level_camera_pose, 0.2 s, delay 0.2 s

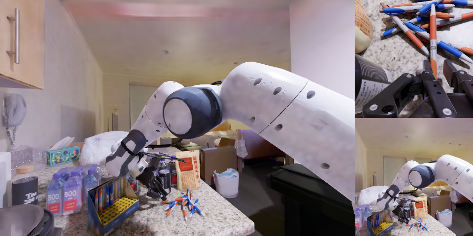R -71 376 654, 64 77 6, -11 17 -98, 24. Camera 417, 0 -1 100, 100 2 0
R482594413564577506489517402024

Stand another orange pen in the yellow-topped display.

R483598414562578506488517402023
